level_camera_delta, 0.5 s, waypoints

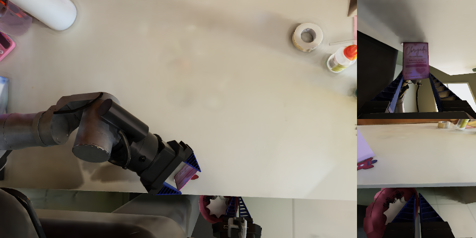R 30 889 -151, 1 53 85, 100 0 -1, 11. L -91 756 -90, 48 78 -41, 66 -1 75, 69. Camera 842, -15 99 7, 99 15 0

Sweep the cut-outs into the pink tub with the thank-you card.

R507500500500500500489 L520500480501498499460
